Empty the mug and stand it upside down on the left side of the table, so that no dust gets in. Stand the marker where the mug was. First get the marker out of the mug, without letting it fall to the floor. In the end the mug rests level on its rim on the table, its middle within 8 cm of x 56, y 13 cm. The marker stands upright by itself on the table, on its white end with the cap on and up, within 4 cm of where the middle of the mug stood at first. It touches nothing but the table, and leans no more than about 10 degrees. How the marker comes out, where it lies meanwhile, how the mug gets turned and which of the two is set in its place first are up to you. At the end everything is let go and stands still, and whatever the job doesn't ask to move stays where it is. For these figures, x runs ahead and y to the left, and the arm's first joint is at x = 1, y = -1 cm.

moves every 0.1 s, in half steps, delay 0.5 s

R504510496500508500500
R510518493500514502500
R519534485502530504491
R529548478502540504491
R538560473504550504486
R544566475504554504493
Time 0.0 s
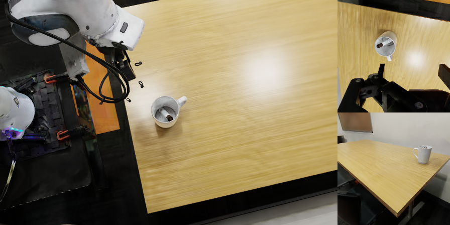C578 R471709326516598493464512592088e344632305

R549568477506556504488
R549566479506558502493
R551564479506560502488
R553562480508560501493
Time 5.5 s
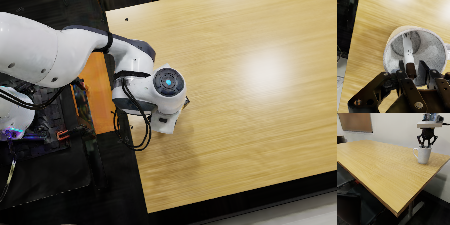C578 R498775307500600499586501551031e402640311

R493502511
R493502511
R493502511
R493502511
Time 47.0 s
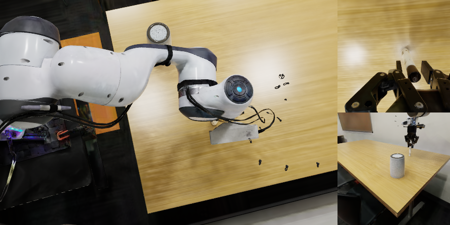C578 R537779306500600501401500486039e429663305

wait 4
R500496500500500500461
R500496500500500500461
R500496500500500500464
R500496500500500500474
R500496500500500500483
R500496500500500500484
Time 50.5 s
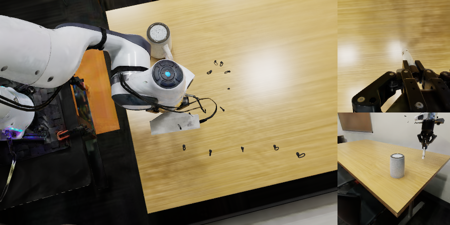C578 R496772310500600498401499486017e400638309

R496528506
R496528506
R496522504
R496518504
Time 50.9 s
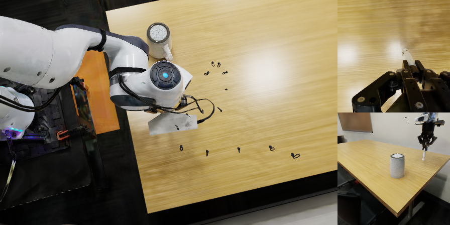C578 R495774310500600499401500486017e401639309

R496514504
R496512504
R496512504
R496510504
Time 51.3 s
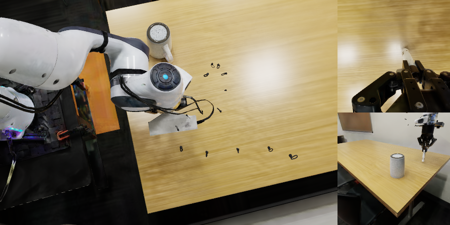C578 R495777311500600499401500486017e402639309

R498508504
R498504506
R500500504
hold
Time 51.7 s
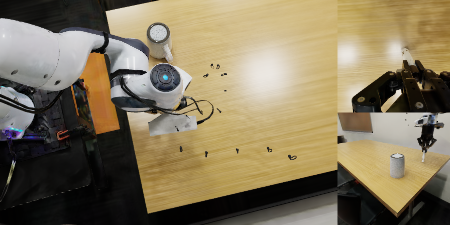C578 R495778311500600499401500486017e403640308

hold
hold
hold
hold
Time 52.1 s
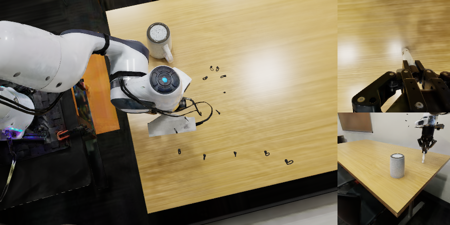C578 R495779311500600500401500487017e403640308

R500498500500498500528
R500498500500500500528
R500498500500500500527
R500498500500500500518
R500498500500500500509
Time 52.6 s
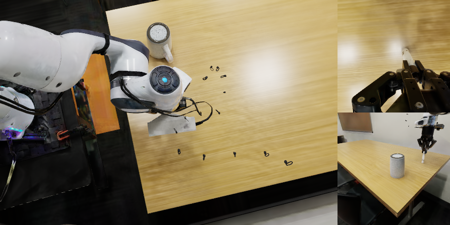C578 R495779311500600501401500487017e403640308

hold
R500474500
R500452500
R500420498
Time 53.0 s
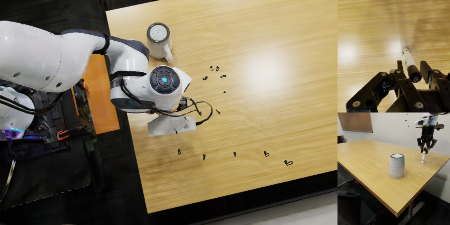C578 R495779311500600501401500487040e403640308

R496396498
R492378499
R488370501
R486386501
R486404499
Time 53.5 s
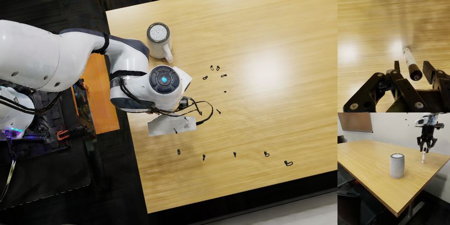C578 R495777311501600501401501487045e402639308

R488440499
R490468499
R490488499
R492496501
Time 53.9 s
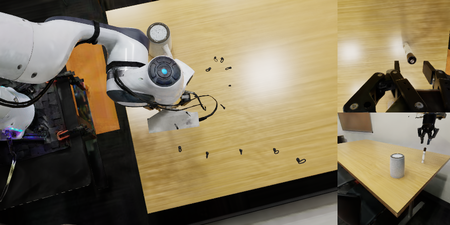C578 R496761311502600501401502487045e393635309

R492496501
R496496500
R500496500
hold
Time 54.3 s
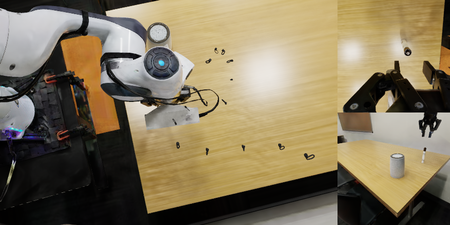C578 R496752311502600501401502487045e387633311

hold
hold
hold
hold
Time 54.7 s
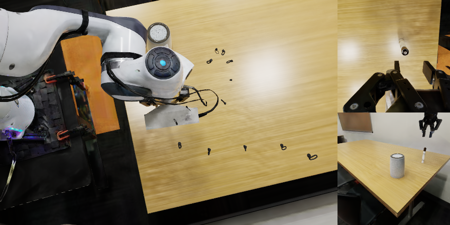C578 R495752311500600501401500487045e387633311

hold
hold
hold
hold
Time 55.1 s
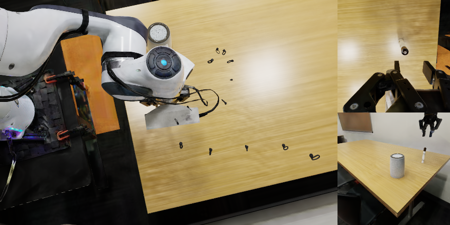C578 R495751311500600501401500487045e387633311

hold
hold
hold
hold
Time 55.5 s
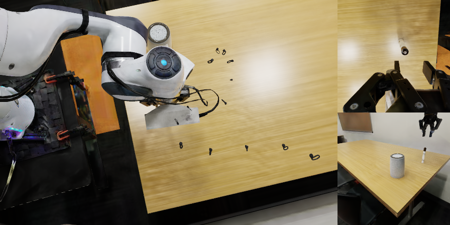C578 R495751311500600501401500487045e387633311

hold
hold
hold
hold
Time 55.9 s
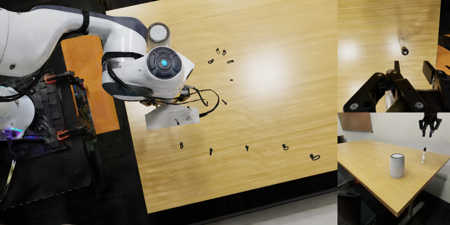C578 R495751311499600501401500487045e388633310

done
